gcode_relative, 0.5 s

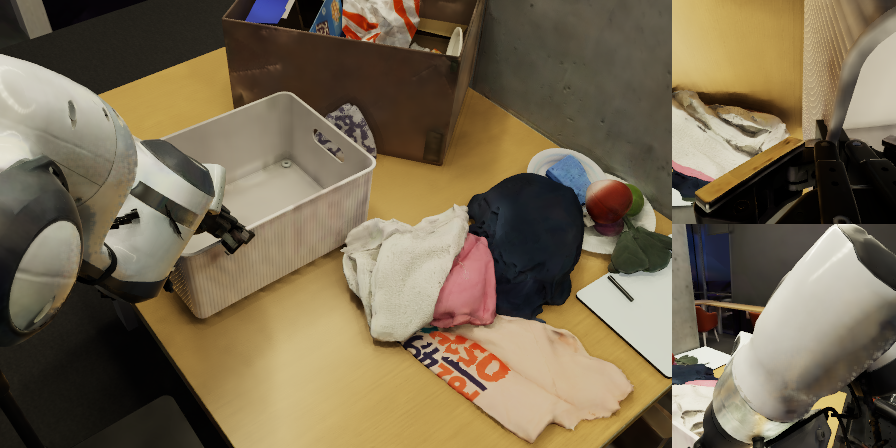R 521 411 165, 56 5 -82, -1 100 5, 5. Camera 228 -278 959, 39 57 -72, 83 -56 0

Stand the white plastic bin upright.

G91 G1 X0.2 Y0.0 Z-9.0 A-0.1 B0.1 C-0.1 S0.0
